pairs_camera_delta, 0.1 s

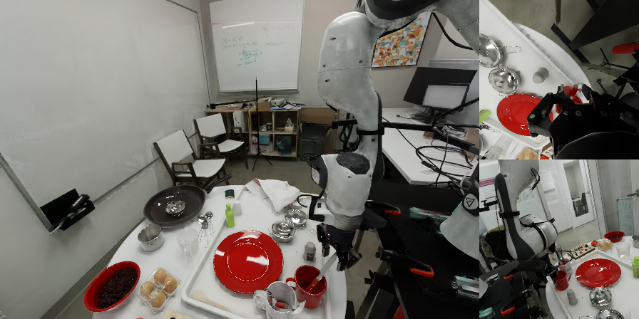R 283 306 583, 7 89 44, 41 38 -83, 50. Camera 669, -8 -89 -44

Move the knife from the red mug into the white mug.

position x=+1 y=+0 z=+0 rotation rx=+0.1 ry=+0.0 rz=-0.1 grip=-4
